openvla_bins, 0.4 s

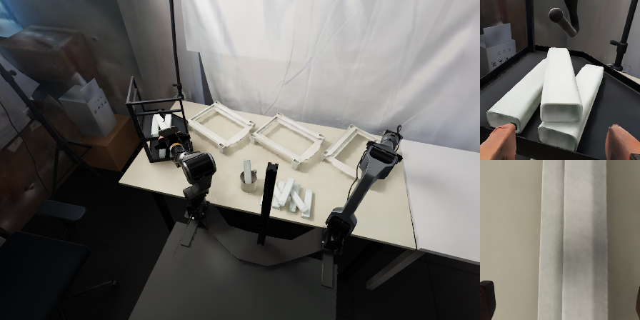R 706 -16 1269, 31 34 89, 72 52 -45, 92. L -340 -122 1203, -45 -54 71, 89 -34 30, 55. Camera 1048, 0 -66 -75

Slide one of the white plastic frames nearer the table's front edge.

139 140 154 102 110 144 236 113 112 154 115 130 121 139
